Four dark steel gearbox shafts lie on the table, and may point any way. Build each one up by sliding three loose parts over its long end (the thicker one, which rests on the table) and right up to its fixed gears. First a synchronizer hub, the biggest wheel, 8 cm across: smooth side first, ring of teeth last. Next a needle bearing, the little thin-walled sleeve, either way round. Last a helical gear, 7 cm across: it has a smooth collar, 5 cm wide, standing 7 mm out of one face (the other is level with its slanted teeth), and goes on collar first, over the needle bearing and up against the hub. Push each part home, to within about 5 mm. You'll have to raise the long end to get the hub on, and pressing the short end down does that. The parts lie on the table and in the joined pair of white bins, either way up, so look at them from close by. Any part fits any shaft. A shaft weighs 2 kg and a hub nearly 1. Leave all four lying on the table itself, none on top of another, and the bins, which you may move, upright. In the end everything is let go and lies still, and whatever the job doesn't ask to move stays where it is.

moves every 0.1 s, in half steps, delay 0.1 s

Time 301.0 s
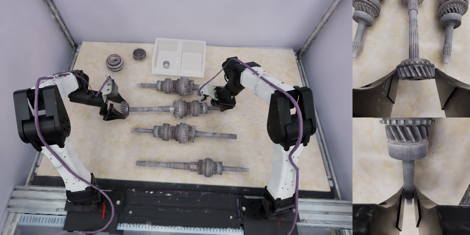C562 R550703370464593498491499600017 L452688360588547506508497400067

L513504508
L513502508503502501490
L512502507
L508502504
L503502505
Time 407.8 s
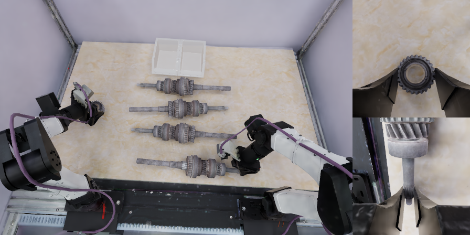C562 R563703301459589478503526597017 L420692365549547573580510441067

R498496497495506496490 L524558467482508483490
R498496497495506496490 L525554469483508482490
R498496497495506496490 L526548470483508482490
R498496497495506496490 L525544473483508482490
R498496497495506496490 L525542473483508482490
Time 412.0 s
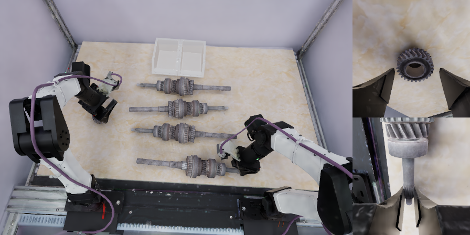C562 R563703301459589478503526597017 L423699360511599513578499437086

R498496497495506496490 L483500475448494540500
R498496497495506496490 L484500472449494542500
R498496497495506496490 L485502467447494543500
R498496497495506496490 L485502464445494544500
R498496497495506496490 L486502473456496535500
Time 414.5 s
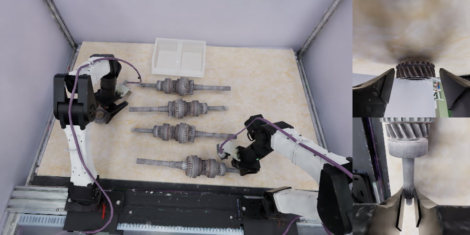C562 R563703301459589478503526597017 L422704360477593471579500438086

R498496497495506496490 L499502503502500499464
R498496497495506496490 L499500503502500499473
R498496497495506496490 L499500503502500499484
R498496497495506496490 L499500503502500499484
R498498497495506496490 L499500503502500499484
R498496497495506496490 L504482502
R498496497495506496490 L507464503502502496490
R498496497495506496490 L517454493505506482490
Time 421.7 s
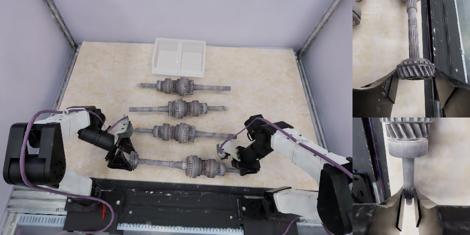C562 R563703301459589478503526597017 L466689307585546474497456410067

R498496497495506496490 L513496505
R498496497495506496490 L510496508
R498496497495506496490 L507496510501496494490
R498496497495506496490 L507496510501496494490
R498496497495506496490 L507496510501496494490
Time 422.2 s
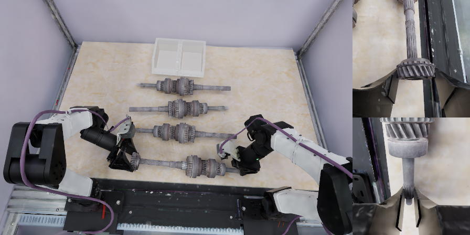C562 R563703301459589478503526597017 L467689306585546472495455411067

R498496497495506496490 L507496510503496493490
R498496497495506496490 L506498508502498496490
R498496497495506496490 L504498507
R498496497495506496490 L501500504
R498496497495506496490
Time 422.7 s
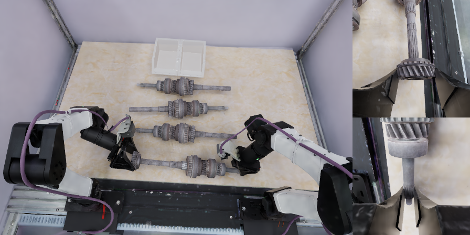C562 R563703301459589478503526597017 L468688307586544474495456410067

R498496497495506496490
R498496497495506496490
R498496497495506496490
R498496497495506496490
R498496497495506496490
R498496497495506496490
R498496497495506496490
R498496497495506496490
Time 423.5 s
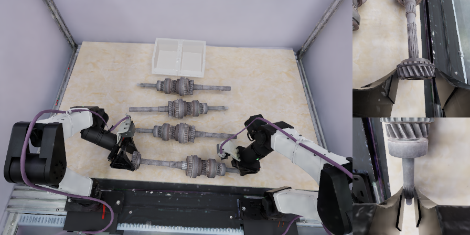C562 R563703301459589478503526597017 L468689307586544473495455411067

R498496497495506496490 L523504513506494498490
R498496497495506496490 L548506525511490498490
R498498497495506496490 L575506532515486497490
R498496497495506496490 L590502533518482495490
R498496497495506496490 L574498534514482493490
R498496497495506496490 L579494538513480494490
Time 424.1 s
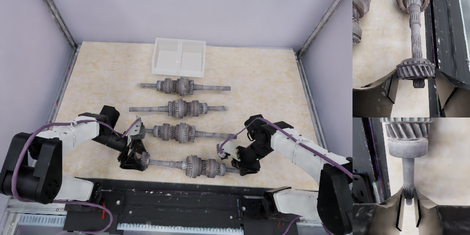C562 R563703301459589478503526597017 L477691307585547477497460408067

R498496497495506496490 L586490541512480497490
R498496497495506496490 L572490536513486498490
R498498497495506496490 L576490533517488500490
R498498497495506496490 L577494535517488503490
R498498497495506496490 L587498528518492505490
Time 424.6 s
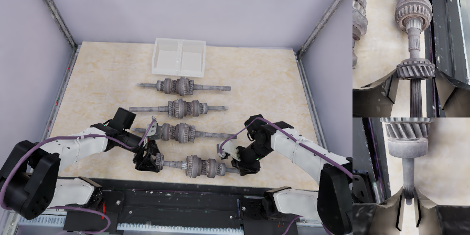C562 R563703301459589478503526597017 L490690306586546478499457410067

R498496497495506496490 L589498522517496503490
R498496497495506496490 L576494533517492500490
R498496497495506496490 L571484537517492496490
R498498497495506496490 L565480536515494494490
R497498495495506496490 L558480536517494493490
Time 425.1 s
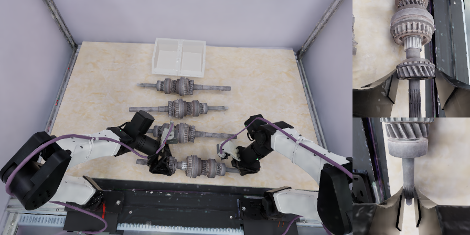C562 R563703301459589478502525597017 L501693304582551474499457410067

R497498495495508496490 L551480533517494493490
R497498495495508496490 L546482529517494493490
R497498495495508496490 L544482526516496492490
R497498495495508496490 L541482525516496492490
R497498495495508496490 L532486522514496493490
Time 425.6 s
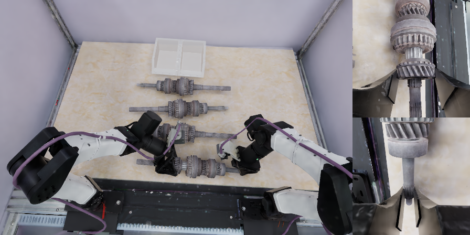C562 R563703301460589478502525597017 L505694304581553474499456410067

R498498497495508496490 L524488518511496495490
R497498495493508497490 L519490514509498496490
R497498495493508497490 L518492512508498497490
R497498495493508497490 L518492512508498497490
R497498495495508496490 L518492512509498496490
R497498495495508496490 L516490513509498496490
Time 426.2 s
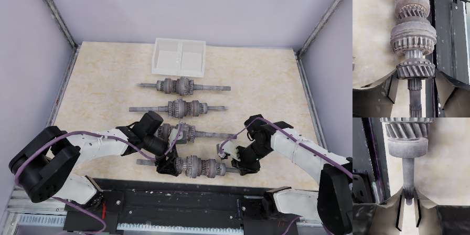C562 R563703301460589478502525597017 L506694304581553474499456410067

R497498495493508497490 L516490513509498496490
R497498495493508497490 L516492513509498496490
R497498495495508496490 L513490513507498496490
R497498495493508497490 L512492514507498496490
R497498495493508497490 L511490512507498496490
R497498495495508496490 L511490512507498496490
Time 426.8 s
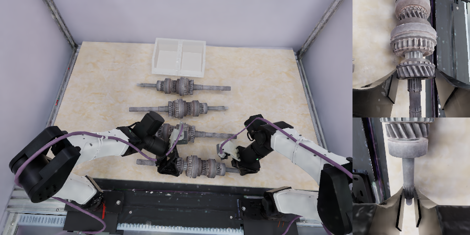C562 R563703301460589478502525597017 L507694304580554474500457410067

R497498495495508496490 L509492513507498496490
R497498495493508497490 L508492512506498494490
R497498495493508497490 L508492512506500494490
R497498495495508496490 L508492512507500496490
R497498495495508496490 L508492512507500496490
R497498495493508497490 L508492512507500496490
R498498497493508497490 L508492512507500496490
R497498495493508497490 L507492510507500496490
R497498495495508496490 L507492510507500496490
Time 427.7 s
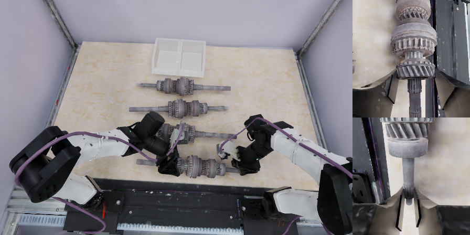C562 R563703301460589478502525597017 L507694304581554475500457410067

R497498495493508497490 L507494510505500497490
R497498495493508497490 L507494510505500497490
R498498497495508496490 L506494508505500497490
R497498495495508496490 L506494508505500497490
R497498495495508496490 L506494508505500497490
R498498497495508496490 L506494508
R498498497495508496490 L506494508
R498498497495508496490 L503496505
R498498497495506496490
R498498497495506496490
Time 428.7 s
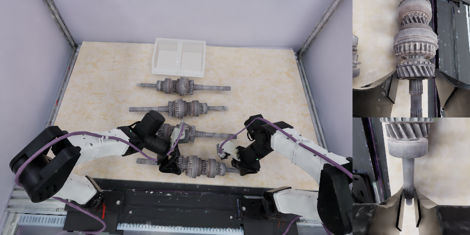C562 R563703301460589478503526597017 L508693305581553476500459409067

R498498497496506498490 L503500501501500497490
R498498497496506498490 L510502500501500494490
R498498497496506498490 L518496505503498483490
R498498497496504498490 L527490508505494475490
R499498498 L521498503503492472490
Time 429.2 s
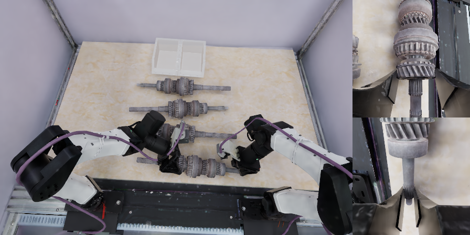C562 R563703300460589478504526596017 L509693305582552477500459409067

R497498499 L512504497501492473490
R497496499 L503506493498494479490
R498496501 L500510493496494491490
R498496501 L500514490492496498490
R498496501 L502512489492498503490
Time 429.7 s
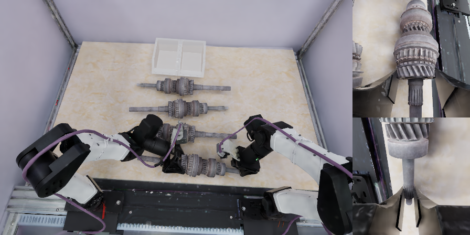C562 R563703300460589477506527596017 L512694306588543480498462408067

R498496501 L505510489495498503490
R498498501 L508508490
R497496502 L513504491496500505490
R498496501 L510506490496500505490
R497496502 L510506490496500505490
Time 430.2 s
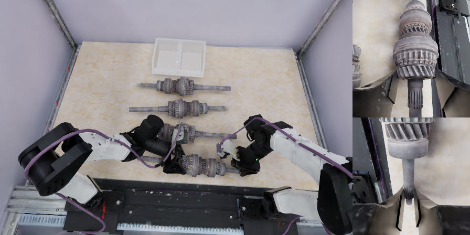C562 R563703300460589477506527596017 L512694306588543480498461408067

R496496501 L509506492495500503490
R496496501 L509506492
R496496501 L509506492
R496496501 L509506492
R496496501 L509506492
R496496501 L509506492
R496496501 L509506492
R496496501 L509506492
R496496501 L508506490
R496496501 L509506492
R496496501 L509506492
R496496501 L509506492
R496496501 L509506492
R496496501 L509506492495500503524
R496496501 L509506492495500503524
R496496501 L506506491496500505522
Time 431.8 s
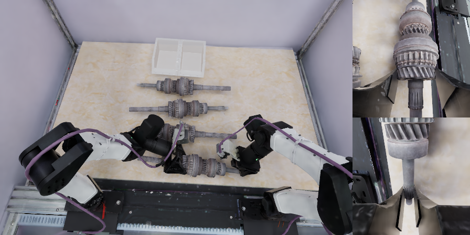C562 R563703300461589477506527596017 L515692307589541480496463407079

R496496501 L480536477484496516500
R496496501 L465554470480496523500
R496496501 L465552470480496523500
R496496501 L468550474483496521500
R496496501498500501534 L471526486485496520500
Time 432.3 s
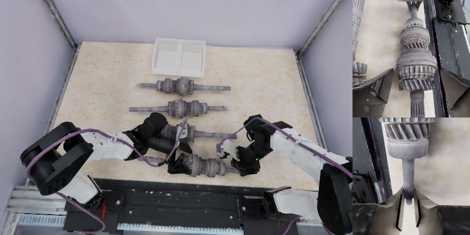C562 R563703300461589477506527596017 L517690307590539480494464407090

R496496501498500501534 L480500499490496517500
R498484504498500501531 L482470517502498518500
R501468502 L485442535515498514500
R502456503 L482412556534502508500
R502450503 L473406564545504506500
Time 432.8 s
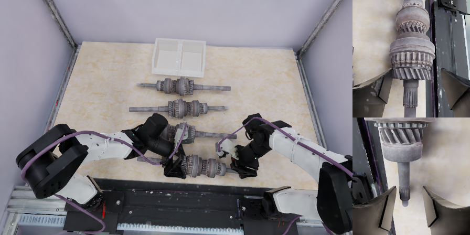C562 R562703302460589479505525597050 L513691305584549478500458409090

R506456494493502500500 L464424558543504507500
R507456488493502500500 L458438562543502507500
R507456488493500500500 L455446569545502506500
R506454491 L457448575546500503500
R508444490493500500500 L457448582544498501500
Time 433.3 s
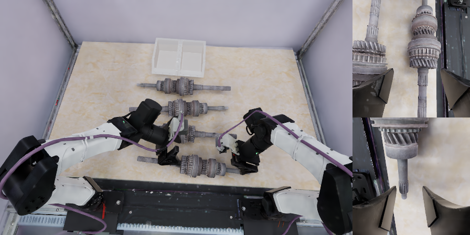C562 R561697304460589479505525597050 L507681315582556489501478403090

R509440484493500500500 L460452576539496500500
R511438481493500500500 L462458572533494499500
R511442478493500500500 L468460563529494500500
R510448483492500498500 L481460547525498498500
R509454489492502498500 L494458533521500495500
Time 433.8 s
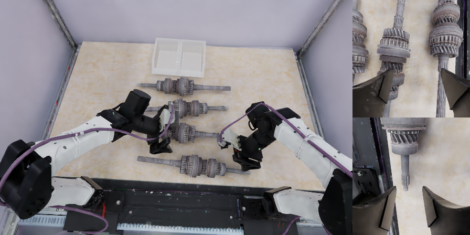C562 R561690305460589479505525597050 L499679325581559500506491401090

R510458493493502500500 L500458524518502495500
R510464493493502500500 L502460521515502494500
R510468490492502498500 L502460521515502494500
R509470492493500500500 L503458522515502494500
R508470494493500500500 L502462521514500493500
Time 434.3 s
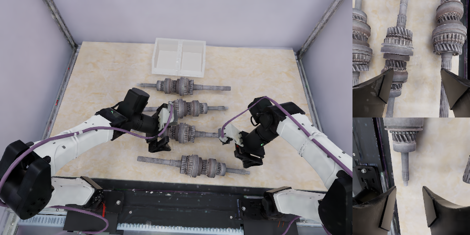C562 R561685307460589480505524597050 L499678327581559501506494400090

R510472493493500500500 L502476513509500496500
R508476490493500500500 L498494504
R509482484493500500500
R508484483493500500500 L500506500
R509484484493500500500 L500504500
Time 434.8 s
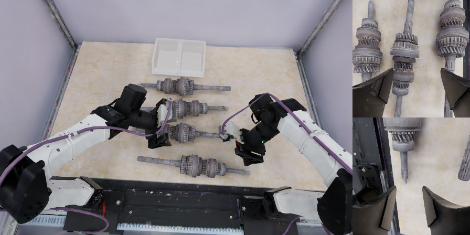C562 R562683308460589480505524597050 L499673329582557505505500400090

R507484486493500500500 L500504500
R505486487 L500504500
R504490488 L500504500
R502494492 L500504500
R501498494 L502504499
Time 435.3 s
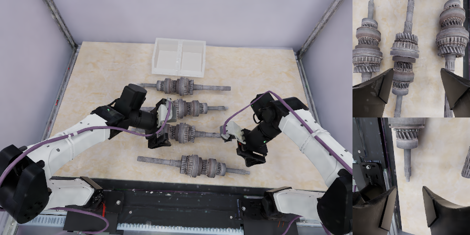C562 R563682307460589477505527596050 L499673329582557504505500400090

hold
hold
hold
hold
hold
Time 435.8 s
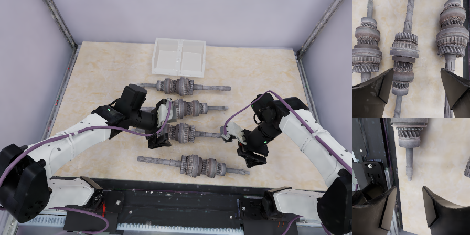C562 R563681306461589476505528596050 L499674329582557504505500400090

hold
hold
hold
hold
hold
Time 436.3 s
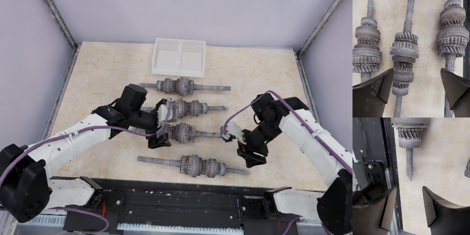C562 R563681306460589476505528596050 L499674329582557504505500400090

hold
hold
hold
hold
hold
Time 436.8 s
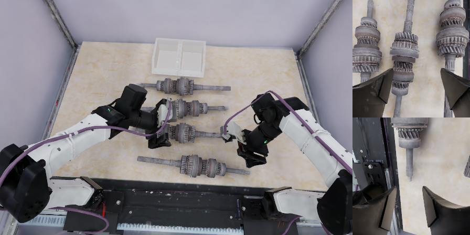C562 R563681306460589477505528596050 L499674329582557504506499400090

done
